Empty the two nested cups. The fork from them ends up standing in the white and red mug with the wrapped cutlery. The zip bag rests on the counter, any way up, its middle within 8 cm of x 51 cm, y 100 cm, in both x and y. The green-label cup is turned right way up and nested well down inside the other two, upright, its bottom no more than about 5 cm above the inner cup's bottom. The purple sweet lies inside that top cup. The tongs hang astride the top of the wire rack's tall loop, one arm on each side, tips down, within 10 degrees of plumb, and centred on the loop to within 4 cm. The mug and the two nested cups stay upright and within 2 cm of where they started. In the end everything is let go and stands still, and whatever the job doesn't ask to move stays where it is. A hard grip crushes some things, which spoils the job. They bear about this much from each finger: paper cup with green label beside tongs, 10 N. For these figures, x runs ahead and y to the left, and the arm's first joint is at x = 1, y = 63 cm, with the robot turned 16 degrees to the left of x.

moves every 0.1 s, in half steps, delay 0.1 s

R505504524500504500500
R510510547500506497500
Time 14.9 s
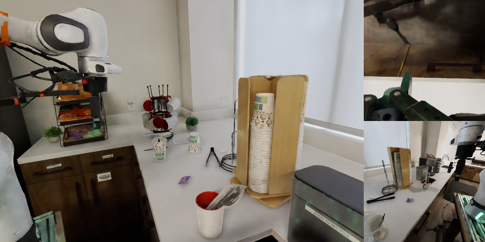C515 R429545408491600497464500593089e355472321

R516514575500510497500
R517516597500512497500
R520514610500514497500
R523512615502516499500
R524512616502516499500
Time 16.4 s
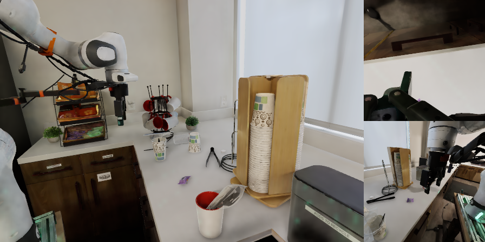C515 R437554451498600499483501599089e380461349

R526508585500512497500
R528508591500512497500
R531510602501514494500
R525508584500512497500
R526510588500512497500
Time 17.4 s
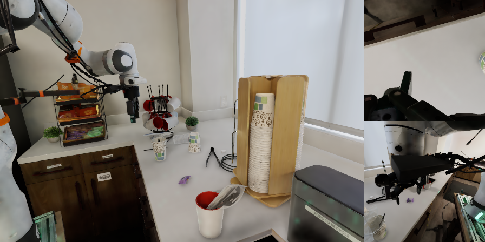C515 R444560478503600499496502600089e403463368

R524512606502514496500
R516508585502512499500
R517510587499512498500
R521510589499514498500
R523510598498514497500
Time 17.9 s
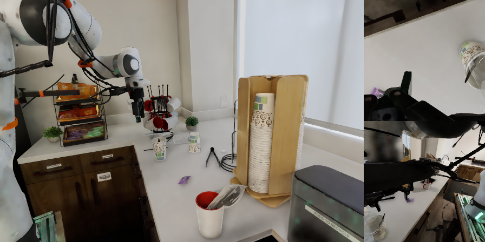C515 R446562493505600501502499600089e414469378

R520508577497512500500
R523510578496512498500
R525508574496514498500
R524506572498514497500
R520506567498512497500
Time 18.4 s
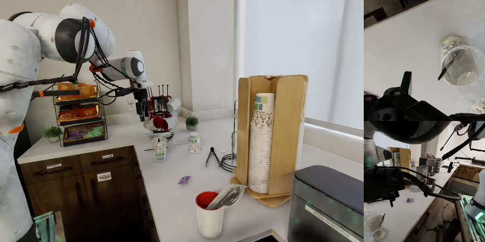C515 R449565506506600501508499600089e420477388

R519504556498510497500
R519502546496508498500
R517500537496508498500
R517498532498508497500
R514496529498508497500
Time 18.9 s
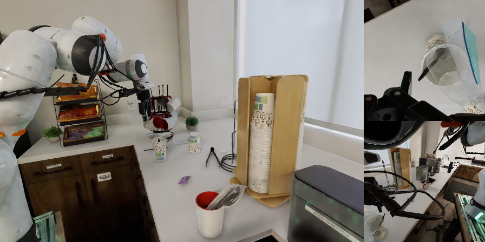C515 R450567514507600500511499599089e423484396

R514496525496506495500
R512496523496506495500
R512496523496506495500
R512496516498506497500
R511496512496506498500
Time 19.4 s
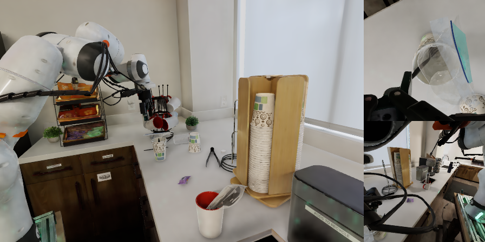C515 R451567518507600500512499599089e423487399

R512494506496504498500
R510494503496504498500
R510492503
R508492501
R507494502
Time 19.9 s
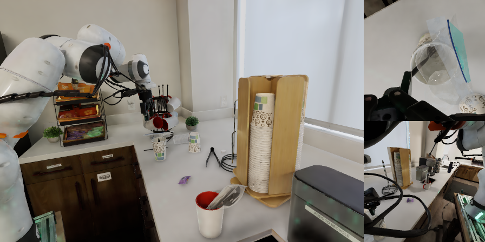C515 R452567518507600499514500599089e423489400

R504496502
hold
hold
hold
hold
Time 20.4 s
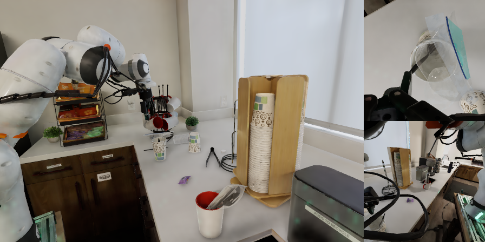C515 R452567519508600498514500599089e423490402

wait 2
R493520500500500500494
R486538505500500500494
R477566510502502499484
R472586513502502499489
R474584515503502498491
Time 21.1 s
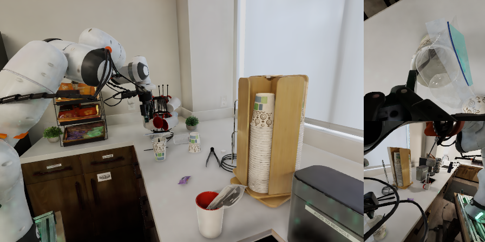C515 R450573519508600497516502599071e423492403

R480584513503500498495
R486580511504500499495
R492578506
R498578504
R501572502
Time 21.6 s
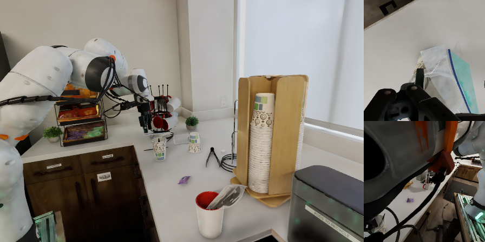C515 R447588521508600496516502599066e424496406

R503568500
R501546502
R498526501
R498508501
hold
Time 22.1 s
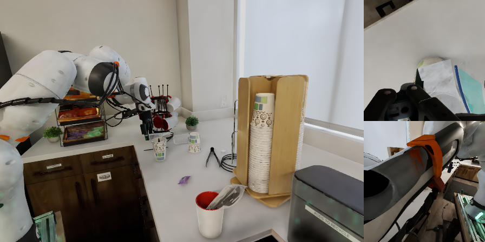C515 R448597521508600496516503599066e425499408

R498500501506500498460
R497500500506500498460
R498500497503500498460
R500498493502500499460
R501494492500500497460
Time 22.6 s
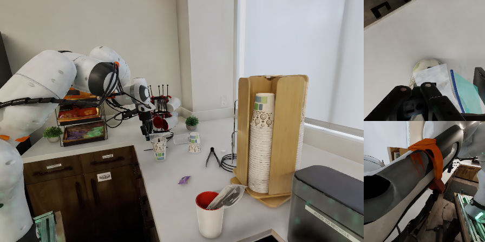C515 R448598522508600498516500599036e425498408

R500492493500500500465
R499494496500500500472
R499498498500500500472
R500502500500500500472
hold
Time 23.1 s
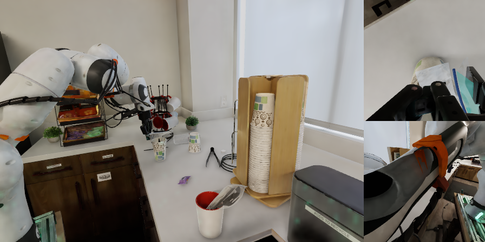C515 R448596521509600499516500599028e424497407

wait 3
R498484501
R496468498
R496444498
R494428495
R491396492
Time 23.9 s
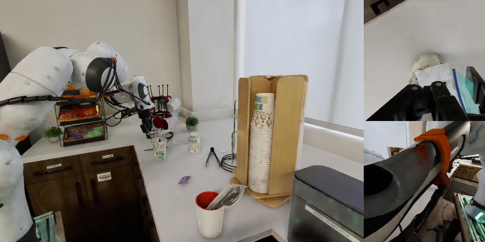C515 R449592522511599500516498599028e423494405

R489372488496500505490
R486350488495498506490
R486338488492496506490
R498370467484482499490
R508408447477472492490
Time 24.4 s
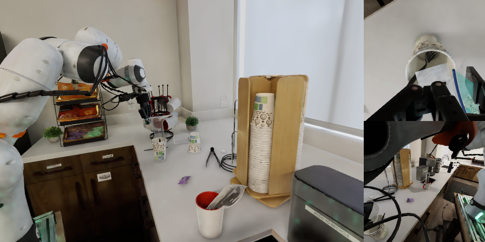C515 R450566519514599499516499599028e420488401

R516460431470464487490
R526492421467460482490
R533512413466458478490
R535518407465456476490
R538514400464456475490
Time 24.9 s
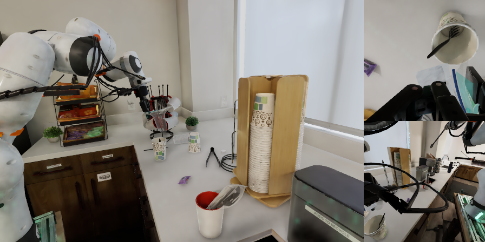C515 R455563508526596487496514599028e417483397

R535508397464456475490
R535506397465456473490
R536506398466456475490
R535512404468454474490
R535520407468454474490
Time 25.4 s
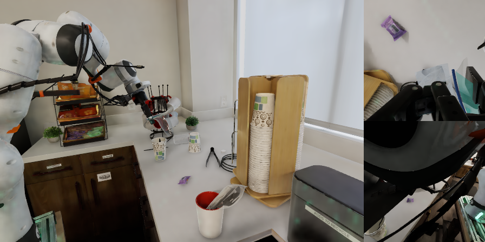C515 R462567491546586477478536590028e414477392

R533536413469454476490
R529550421469456478490
R520542443476464485490
R518550454479468486490
R517556462479468486490
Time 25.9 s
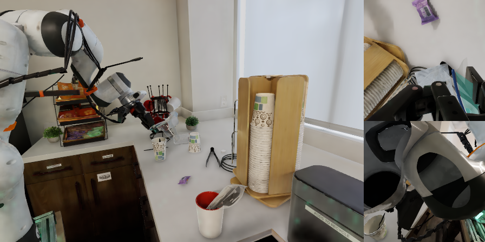C515 R467576478562574475466554577028e411473387

R517562465479468486490
R515570466478468484490
R514576472480470483490
R512582476481472484490
R510588480481472484490
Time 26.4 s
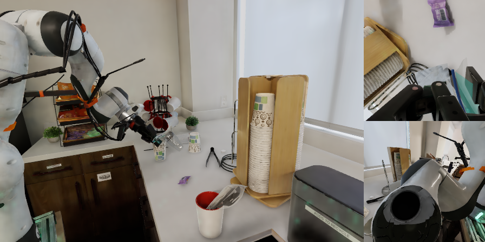C515 R471589469574564478460568562027e412474388

R511590482481472484490
R512586486482472483490
R508562497489480488490
R507554502490484490490
R506546508492486493490
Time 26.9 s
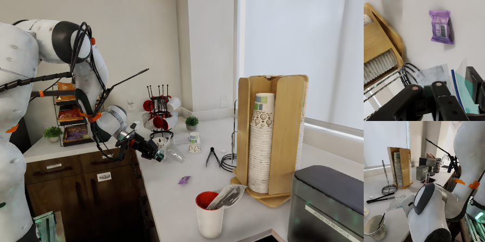C515 R473604462582555483458577548027e414478393

R507542510494486492490
R506540511494488492490
R502530513496490495490
R502526516498494497490
R502522519
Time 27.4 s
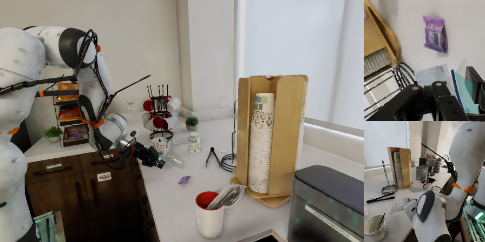C515 R474610461584552485458580543027e416481396

R502522519
R501522522
R501524522500496497490
R502524523
R504520525
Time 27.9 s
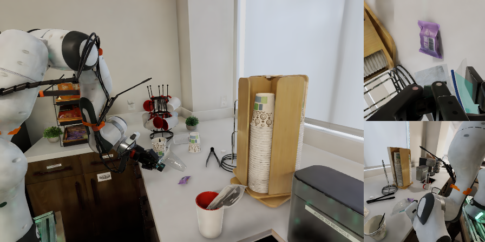C515 R474614460584552486458580542027e416482397

R504514525
R503508528
R504504529
R504504529
R504504529
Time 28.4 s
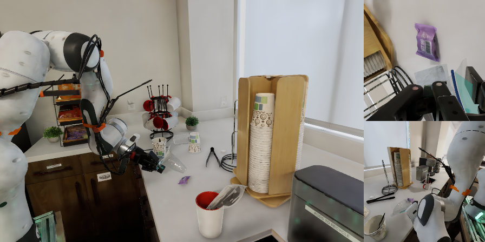C515 R474615460585552486458580542027e417483398

R504504525
R500506517
R502504509
hold
hold
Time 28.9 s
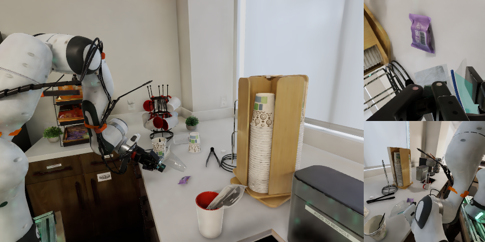C515 R474616463585551487458580542027e417485400

R500498497
R499498496
R499498496
R499498496
R499498496
R499498496
R499498496
R498498497
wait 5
R499498498500500500517
R499498498500500500517
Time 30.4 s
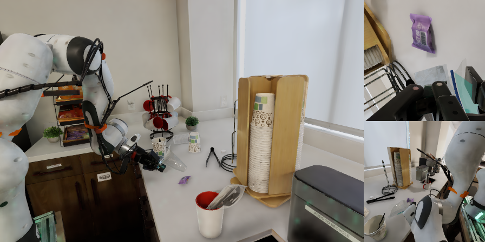C515 R474616463585551487458581542027e417485400

R499498498500500500517
R500498500500500500510
hold
hold
hold
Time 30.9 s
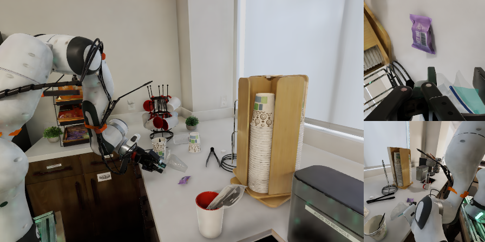C515 R474616463585551487458581542044e417485400

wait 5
R475492504
R450488507
R428476514504502505500
R415464513508506511500
R430464507510508510500
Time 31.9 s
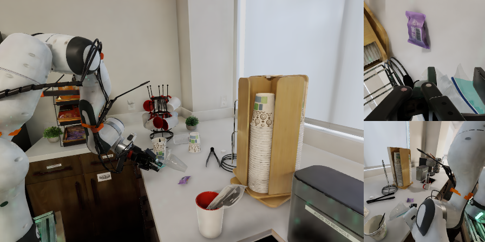C515 R466614466584552488457579543044e415483399

R458452504517512520500
R484446502523518528500
R496440505530520537500
R503434508534520542500
R503432510535520544500
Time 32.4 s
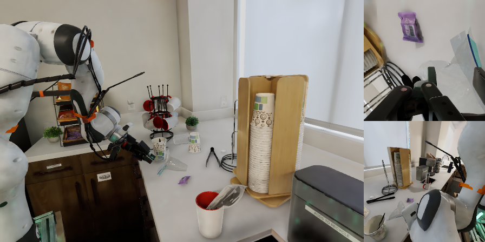C515 R461604469575565488451566558044e412476391

R498432511535520544500
R494434512537518543500
R491436514537518543500
R492440516537518543500
R494442519537518540500
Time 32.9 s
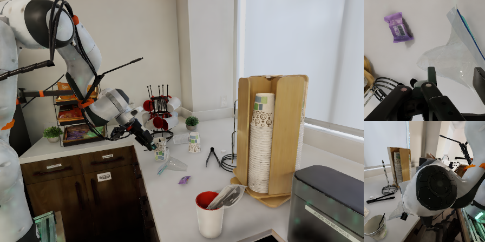C515 R462591472554584496447538576044e410468379

R498450527537518540500
R500458530537518540500
R502470536537520540500
R503476540539520539500
R506484545539520539500
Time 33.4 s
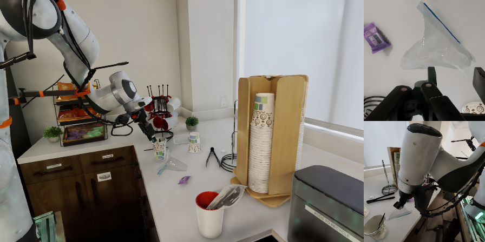C515 R462583478532594510452508587044e409466372

R507490550539520539500
R511492552539520539500
R512496556539520539500
R514500559539520539495
R519502558536520535495
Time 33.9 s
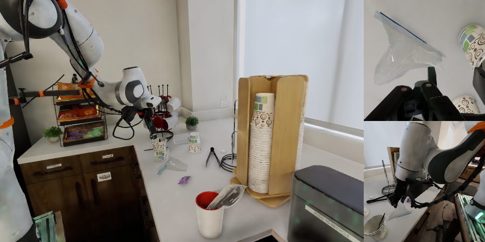C515 R461580485511595528465478591042e411466371

R520502550529516528500
R521500549525514524500
R520496547523514520500
R520496547523514520500
R521496544522512519500
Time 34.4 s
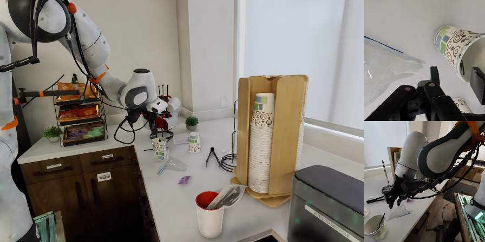C515 R461581491499592540477461589038e416467372

R523496538518510514500
R525496536518510514500
R526496538518512514500
R525496536517512512500
R523498530514510509500
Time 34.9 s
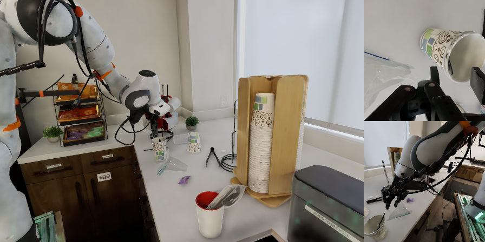C515 R462580494493588546484453587038e418468373

R522498526512508506500
R521498522510506503500
R523496520508506501500
R523496518507506502500
R519498516507504502500
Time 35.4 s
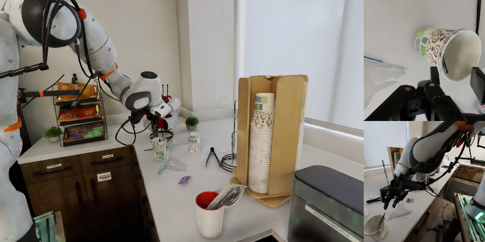C515 R463580496493587549486450586038e420469373

R513500510
R508502507
hold
hold
R496498498
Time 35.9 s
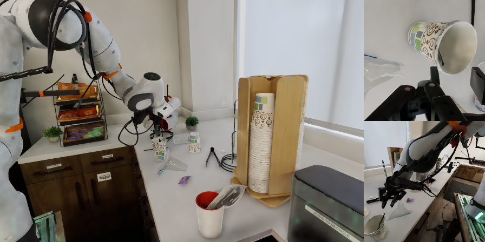C515 R465580497493585552488448585038e422470374

R498498497
R498498497
R499498496
R499498496
R499498496
R499498496
R499498496
R499498496
R499498496
R499500496
R499500496
R499502496
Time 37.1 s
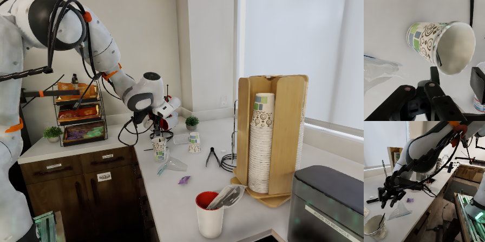C515 R465580498493585552488448584038e423470374

R499502496
R499502496
R501518502497496500495
R504534509497492500495
R507552520500490500493
R509566528500488500500
R512566536500490500500
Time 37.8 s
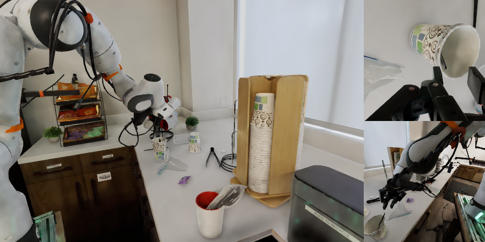C515 R464584497491586551485449584030e424472375

R512560543500492500500
R512552546
R510548547
R510536540
R512526533
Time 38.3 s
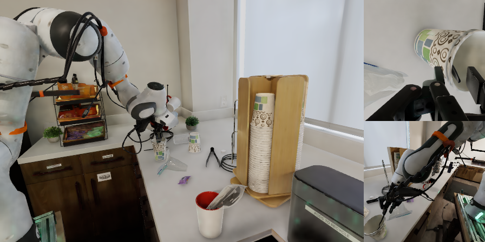C515 R464592500489586550483449584030e429476378

R512516526
R514512522
R513510520
R511510522
R509512518502500499470
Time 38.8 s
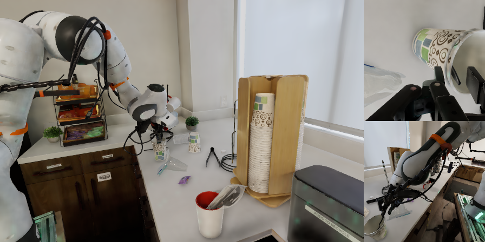C515 R465592502489586550481449584030e431478380

R505510514501502502470
R503506508501502502473
R502500503500502500483
R500496500500502500492
R498496497
